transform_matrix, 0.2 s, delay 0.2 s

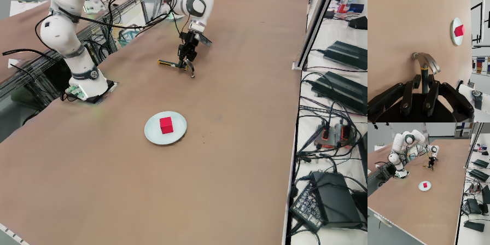R 398 294 46, -20 -64 -74, -28 -69 67, 22. Camera 848 -537 646, -34 57 -75, 91 41 -11
matrix: 0.937 -0.282 -0.204 0.398 -0.346 -0.688 -0.638 0.294 0.040 0.669 -0.742 0.046; gripper: 0.022

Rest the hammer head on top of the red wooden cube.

matrix: 0.955 -0.238 -0.178 0.399 -0.297 -0.706 -0.643 0.285 0.028 0.667 -0.744 0.096; gripper: 0.000
